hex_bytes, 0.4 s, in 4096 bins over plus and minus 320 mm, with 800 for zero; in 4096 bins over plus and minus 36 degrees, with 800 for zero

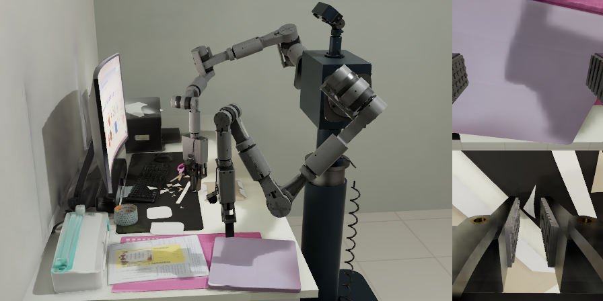R -115 826 1869, -1 100 0, -80 0 60, 16. L 5 728 1348, 4 100 1, -12 0 99, 81. Camera 851, 0 34 94, 100 0 0

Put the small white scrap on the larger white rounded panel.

8008028138007FF829C7D800800800800800800000
